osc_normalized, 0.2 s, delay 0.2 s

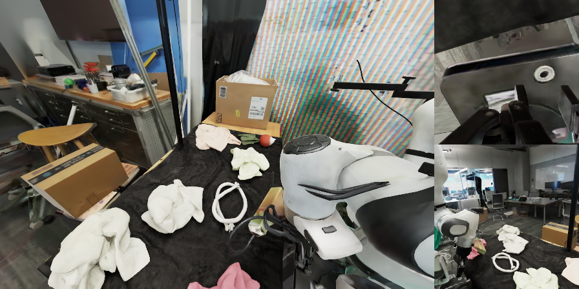R 176 229 35, -37 6 -93, -15 -99 0, 27. Camera 330 459 481, 41 -71 -57, -86 -52 3

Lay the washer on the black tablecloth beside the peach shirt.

[0.000, 0.000, -0.002, 0.000, 0.000, 0.000, 0.34]
